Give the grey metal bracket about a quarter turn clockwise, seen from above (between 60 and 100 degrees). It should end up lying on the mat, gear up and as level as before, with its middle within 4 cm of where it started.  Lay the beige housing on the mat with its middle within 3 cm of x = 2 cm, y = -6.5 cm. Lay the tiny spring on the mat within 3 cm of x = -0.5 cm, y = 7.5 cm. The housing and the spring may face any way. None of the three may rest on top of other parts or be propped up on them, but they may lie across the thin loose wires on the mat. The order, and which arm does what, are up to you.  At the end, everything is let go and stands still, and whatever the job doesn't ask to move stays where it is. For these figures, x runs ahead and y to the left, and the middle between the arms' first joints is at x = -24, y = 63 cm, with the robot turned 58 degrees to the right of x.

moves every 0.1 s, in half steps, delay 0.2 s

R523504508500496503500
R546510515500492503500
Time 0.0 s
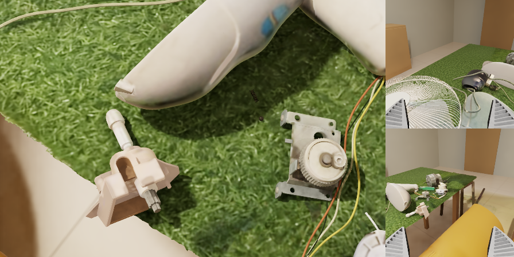C570 R421657282593538502502500400119e261604299 L422652411594534501501500400119e259604396

R567506523500490500491
R574506525501488502491
R575508524500488503500
R549500516500492500500
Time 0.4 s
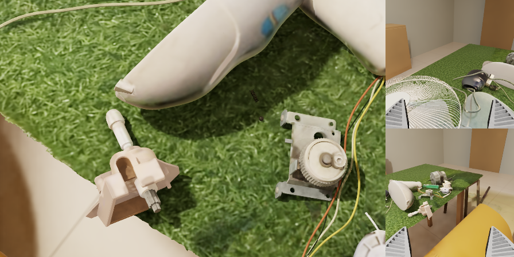C570 R430660285591540506507500400111e268616295 L422652411594534501501500400119e259604396

R548500517500492500493
R560510520500490503493
R572508523500488503500
R551500515500492500500
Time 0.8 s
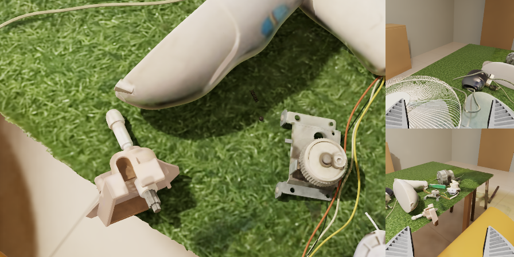C570 R440662289590542512513500401104e280631291 L422652411594534501501500400119e259604396

R551500515498492501493
R562512519499488506493
R572510523498486504500
R550500513498492501500
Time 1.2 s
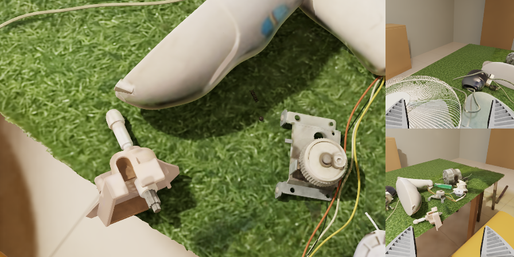C570 R451664293588545518520500402096e296642286 L422652411594534501501500400119e259604396

R549502516500490503493
R560514520498486507493
R573512521496484505500
R550502513498490504500
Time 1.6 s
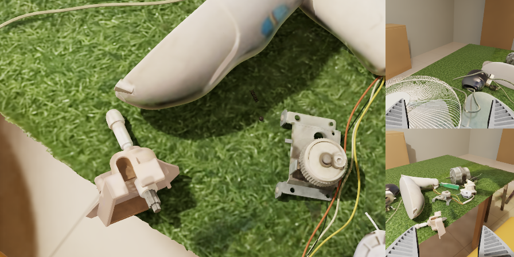C570 R462667296584548524527500404089e312649280 L422652411594534501501500400119e259604396

R547504510496490505494
R559514519496484508494
R572514513494482509500
R549502506496488505500
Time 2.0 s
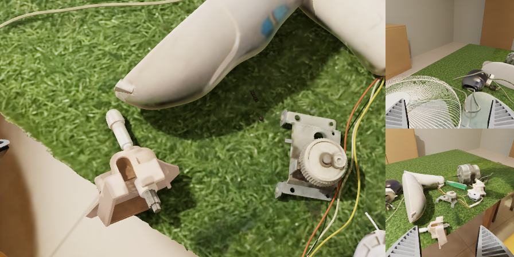C570 R473670299580552530536499407082e329651274 L422652411594534501501500400119e259604396

R550502503495488504492e571482457
R558516514494482509492
R575512504490480510500
R553498498494488505500
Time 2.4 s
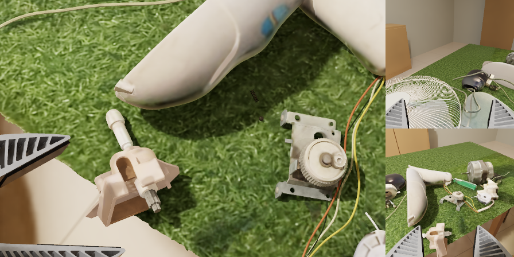C570 R483674302572558537547499411074e345648267 L422652411594534501501500400119e259604396

R555494497495490504493
R561512512494482509493
R578508504493480510500
R558490491495490504500
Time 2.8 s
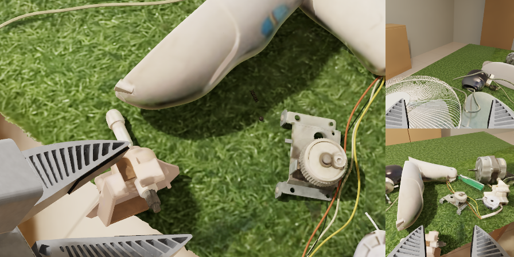C570 R493678305563565542557499418067e362642261 L422652411594534501501500400119e259604396

R557486490496492501494
R551506505494488505494
R558498497494490505500
R550490497497490502500
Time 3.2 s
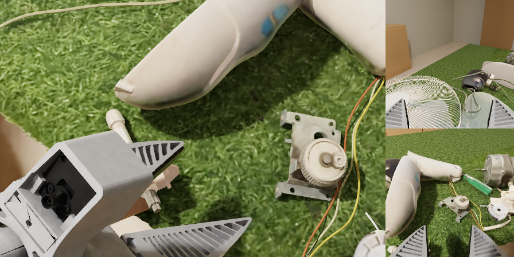C570 R503682306554570546565500424060e377633259 L422652411594534501501500400119e259604396

R542490499496492501500
R526492498
R521492502500496500500
R518500501498496501500
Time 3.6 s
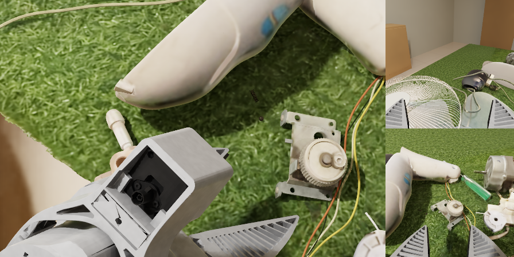C570 R510682306549573547570500428058e387627262 L422652411594534501501500400119e259604396

R520498500498496501500
R517496502
R516496501498498501500
R514500502498496501500
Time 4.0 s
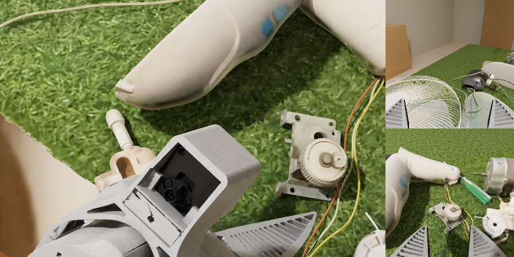C570 R513683307546574548572500430058e391624264 L422652411594534501501500400119e259604396

R516498501
R514498499497498500500
R508498501
R504494502
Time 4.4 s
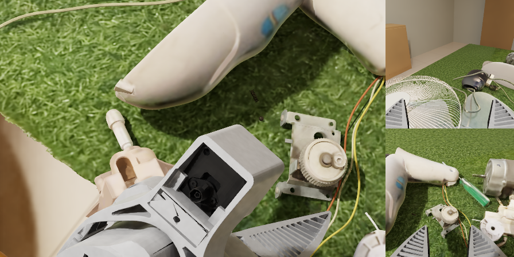C570 R515684307545575549573501432058e394621265 L422652411594534501501500400119e259604396

hold
hold
hold
hold
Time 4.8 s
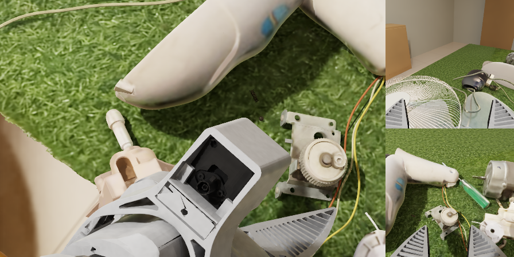C570 R516683307545575548573500432058e396620267 L422652411594534501501500400119e259604396

R514514512498498501494
R528528527498496501494
R537526540500496500495
R534520539
R526512531
R520512520
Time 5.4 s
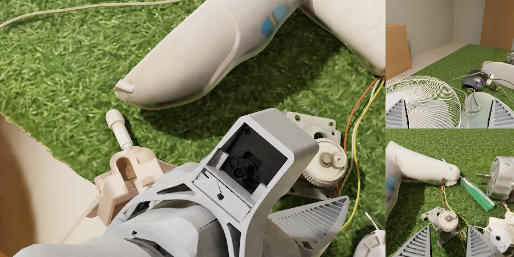C570 R520690312543577548575500433051e400617274 L422652411594534501501500400119e259604396

R516516515
R512510513
R508502507500500500472
R504498502500500500472
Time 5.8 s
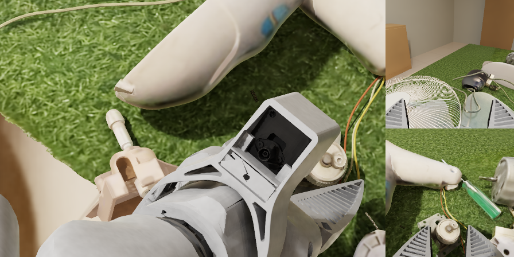C570 R524693315543577548575501433050e404613282 L422652411594534501501500400119e259604396

R504496502500500500488
R502498503500498500488
R502496503499498498489
R501484502e494508489
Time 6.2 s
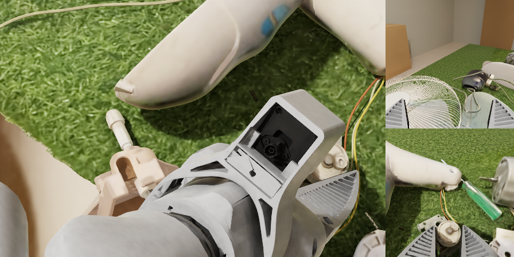C570 R524694316542577548575501433034e405612284 L422652411594534501501500400119e259604396

R498482497
R496482498
R499482498
R499490498
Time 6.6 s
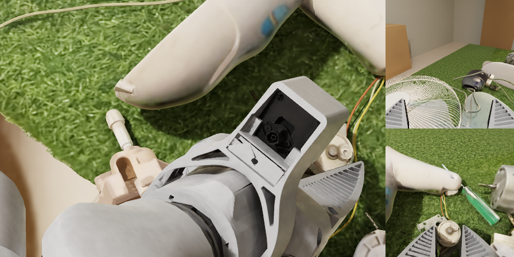C570 R525690316543577548575500434034e405612282 L422652411594534501501500400119e259604396

hold
hold
hold
hold
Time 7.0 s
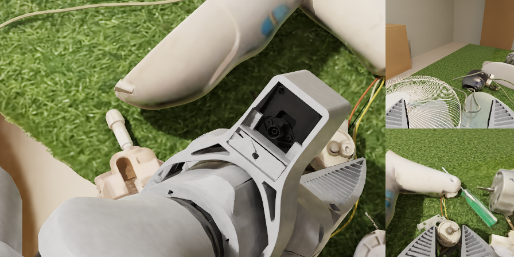C570 R525688316543577548575500434034e404613281 L422652411594534501501500400119e259604396

R500502500501508502490
R500500500501516502490
R497500502500526500490
R495504504500534500490
R489510506501536502490
R488508514502534503490
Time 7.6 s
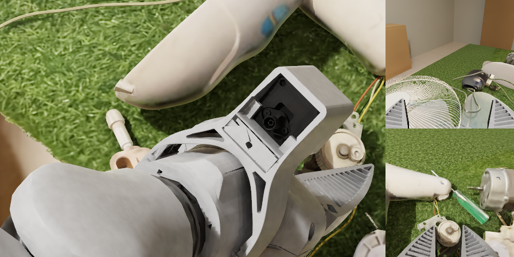C570 R526686314550576540564499423034e401618281 L422652411594534501501500400119e259604396

R488508517502534503490
R490504520504534502490
R490506523504534502490
R491506522501534502490
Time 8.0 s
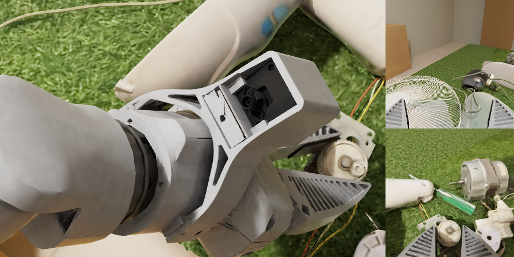C570 R526686313559576525540499409034e396624288 L422652411594534501501500400119e259604396

R494506522501534502490
R494504525503532500490
R495506526503532500490
R498506524503534500490
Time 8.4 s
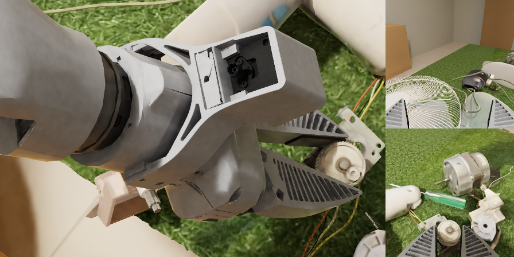C570 R526687312564576509514499401034e393625303 L422652411594534501501500400119e259604396

R500504527503534500490
R503502528502534499490
R508494527500534497490e505460544
R508494524502534499490e513460528
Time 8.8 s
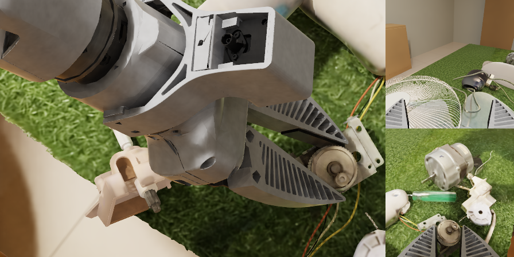C570 R525690312563577492488499401034e392619318 L422652411594534501501500400119e259604396

R510494513502532499490
R511494514502528496490
R509496518502518496490
R506500515503508498490
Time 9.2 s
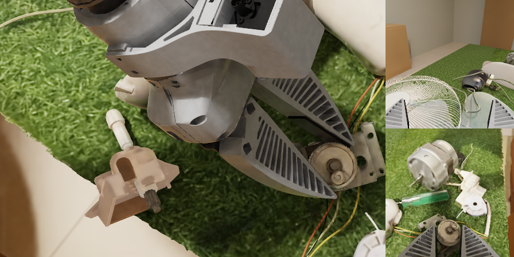C570 R525691314559577476464499407034e394611324 L422652411594534501501500400119e259604396

R506502508502506499490
R504504505502508499490
R503502508502506499490e511492492
R505502506502506499490e512492489
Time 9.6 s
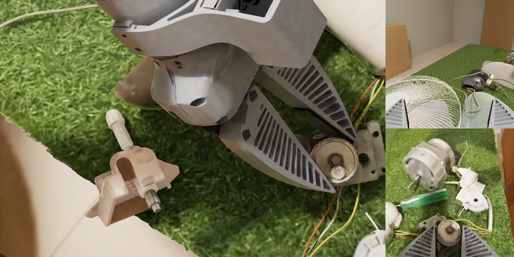C570 R526692315558577472457499410034e396607325 L422652411594534501501500400119e259604396

R505500494500506500517
R506494495499502498517
R504494502502500499512
R501496502
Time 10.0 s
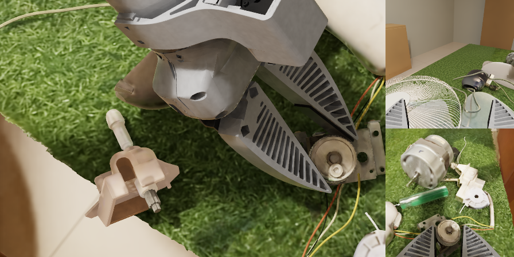C570 R526694316557577470454500411043e398605324 L422652411594534501501500400119e259604396

hold
R499502506
hold
R503496500
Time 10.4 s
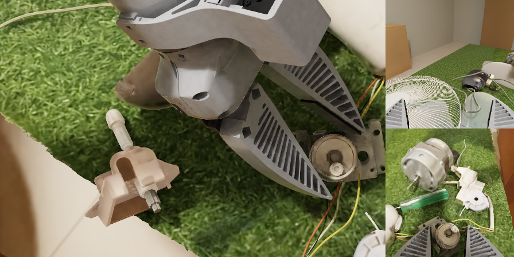C570 R526693316557577470454500411049e398605324 L422652411594534501501500400119e259604396

R504494499
R503496500
hold
hold
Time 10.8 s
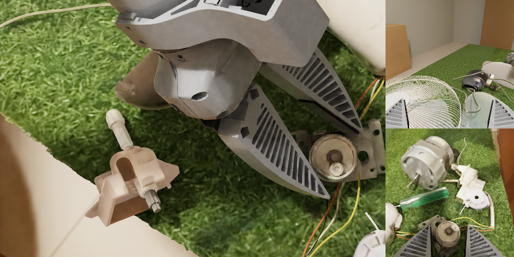C570 R526693316557577471454500411049e398605324 L422652411594534501501500400119e259604396

R498476501
R497454502
R476454501500490500500
R460462497497482500500
R436488488498474501500
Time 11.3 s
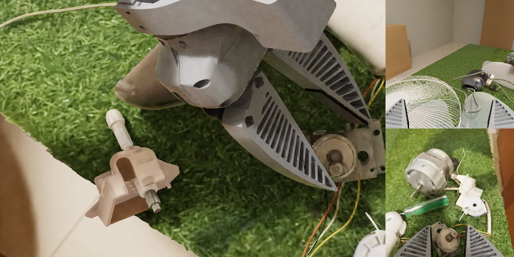C570 R526685316558576471455501411049e395608325 L422652411594534501501500400119e259604396

R424502485500466500500
R417510472498464501500e435604443
R416512468497464502500e446590428
R423508460493466500500
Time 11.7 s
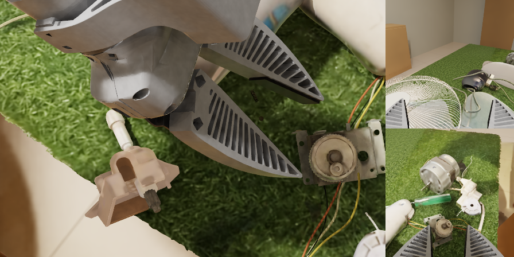C570 R516679315565575485475502403049e384624321 L422652411594534501501500400119e259604396

R425506466492466499500
R428510454484466499500e470556333
R429514448480466500500e469536338
R439516445477470500505
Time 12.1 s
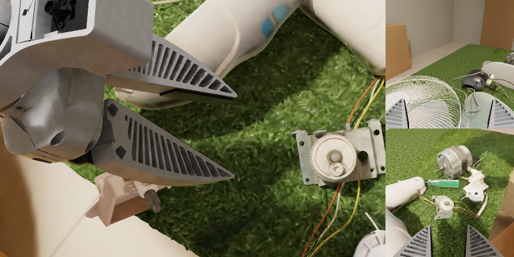C570 R502678315567574501500502400049e376639301 L422652411594534501501500400119e259604396

R446512461477470500505
R444512472477468500500
R448512471480470500500
R466510478487482500500e483476413
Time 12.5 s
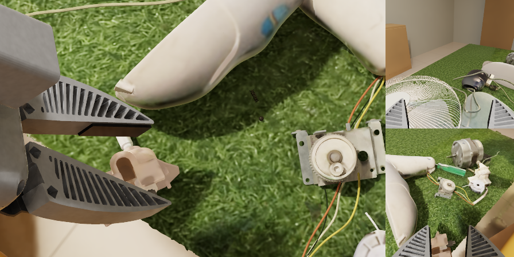C570 R490679309567574508524489404053e371642274 L422652411594534501501500400119e259604396

R473512480490488500500e485472424
R478506484490486497500
R479504488490486497500
R489504488494494499500
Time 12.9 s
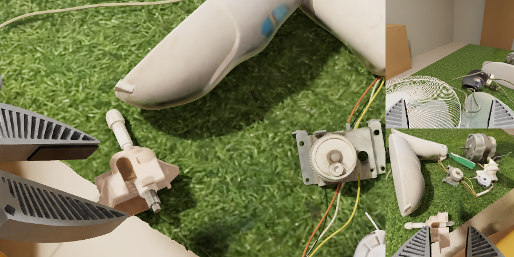C570 R482681307565575512538481409053e368638258 L422652411594534501501500400119e259604396

R494512495e499478466
R493516500e501476464
R504504489
R502504496
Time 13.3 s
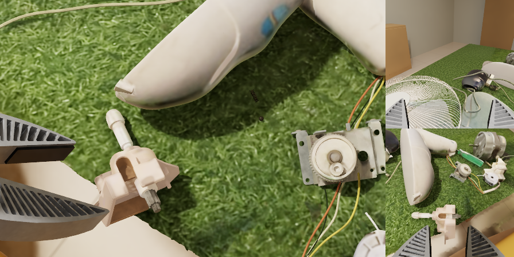C570 R479684308565575514543479412053e366635251 L422652411594534501501500400119e259604396

R497508502
R497510502e502486483
R497512502e503484480
R508498494
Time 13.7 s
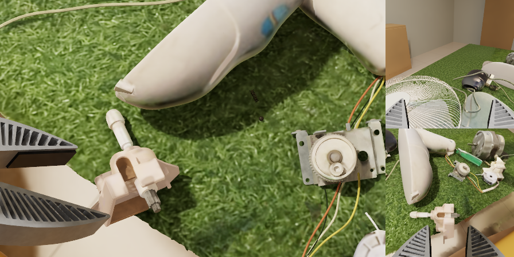C570 R478685308565575513542479412053e366633248 L422652411594534501501500400119e259604396

R505498496
hold
hold
hold
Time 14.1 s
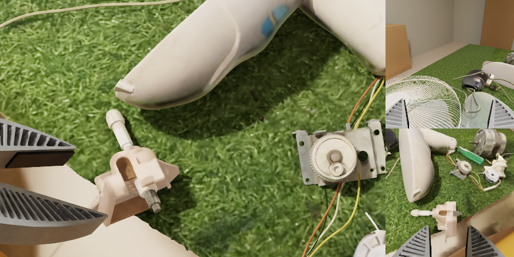C570 R478686308565575513542478412053e366631246 L422652411594534501501500400119e259604396

R507514500
R516528501
R521532502
R523530500499504498500
R516518501
R514512502
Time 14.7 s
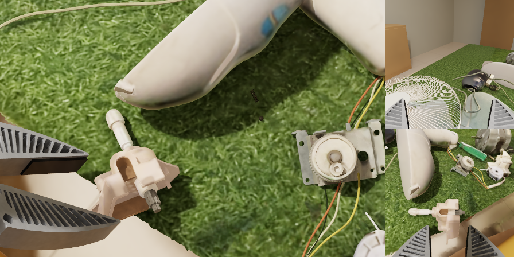C570 R481692308565575512542478412053e366632247 L422652411594534501501500400119e259604396

R519512498e510494500
R514508499e509492496
R511496494499500498469
R503496498500500500469
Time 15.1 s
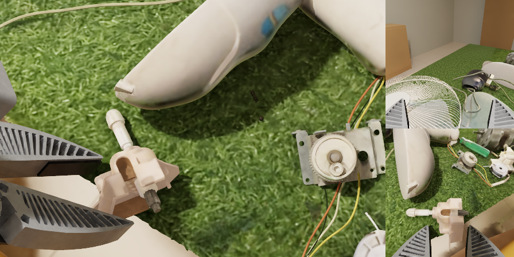C570 R483695309565575512541478411053e367633249 L422652411594534501501500400119e259604396

R502500499500500500487
R500500500500500500491
R502500499500500500491
R502500499500500500491
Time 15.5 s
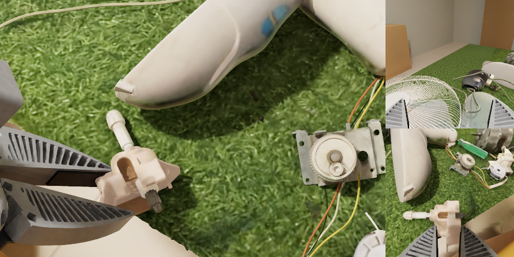C570 R484695309566575512541478411032e368632248 L422652411594534501501500400119e259604396

R502492493
R506482488
R508478487
R507480490
R504488495
R500494500
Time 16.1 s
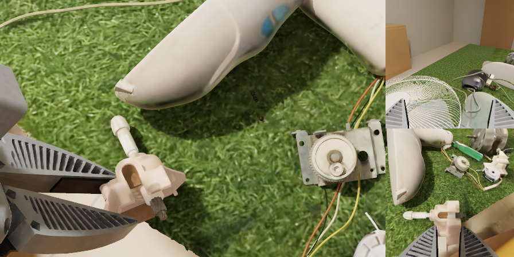C570 R485692306566575511541478411032e369631247 L422652411594534501501500400119e259604396

R497498502
hold
hold
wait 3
R525500496500492500490
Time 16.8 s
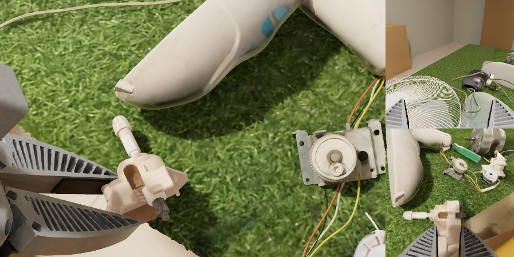C570 R485691306566575511541478411032e370629246 L422652411594534501501500400119e259604396

R551502492500482500490
R576492478498480497490
R585484477499480496490
R583482478499480496490
R564482482499488496490
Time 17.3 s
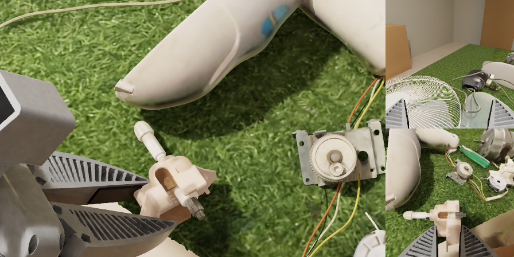C570 R493693306562576520553479418032e374625245 L422652411594534501501500400119e259604396

R552484486499490496490
R546494491500490497490
R546494491500492497490
R538494494500492497490
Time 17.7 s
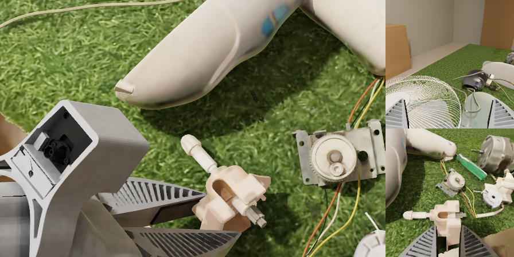C570 R504693303560575527561479424032e380620244 L422652411594534501501500400119e259604396

R528492497499494498490
R522496496
R518502497
R515506496
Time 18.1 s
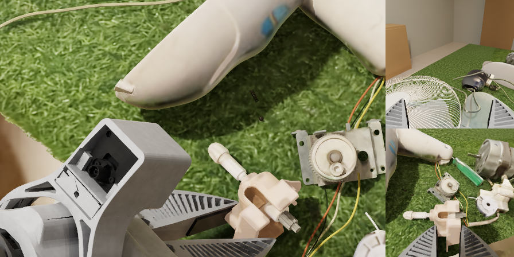C570 R509693302559575530564479426032e383618246 L422652411594534501501500400119e259604396

R513504498
R514504499
R513504498
R512504499
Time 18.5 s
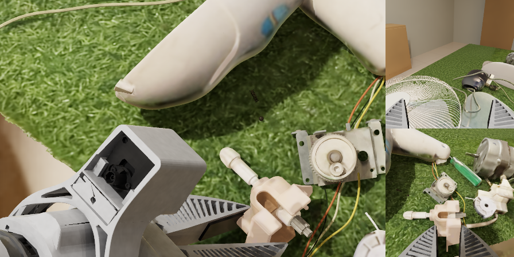C570 R511694301559575530564479426032e385618247 L422652411594534501501500400119e259604396

R509502498499498498519
R507500500499498498519
R506496498499500498514
R504498499
